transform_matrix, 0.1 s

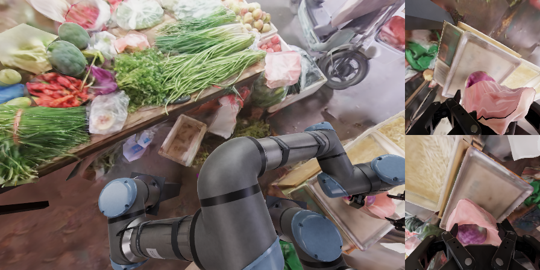R 114 -675 15, 13 36 -92, -94 35 0, 88. L 155 -560 30, -15 -40 -91, 93 -36 0, 87. Camera 89 5 766, 27 11 -96, 16 -98 -6
right matrix: -0.327 -0.936 0.131 0.114 -0.864 0.353 0.358 -0.675 -0.382 0.004 -0.924 0.015; gripper: 0.088
left matrix: 0.326 0.934 -0.148 0.155 0.845 -0.358 -0.397 -0.560 -0.424 0.005 -0.906 0.030; gripper: 0.087

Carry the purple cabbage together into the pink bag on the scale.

right matrix: -0.327 -0.936 0.130 0.112 -0.866 0.352 0.354 -0.681 -0.377 0.003 -0.926 0.030; gripper: 0.087
left matrix: 0.323 0.935 -0.147 0.160 0.848 -0.355 -0.393 -0.549 -0.420 0.003 -0.908 0.051
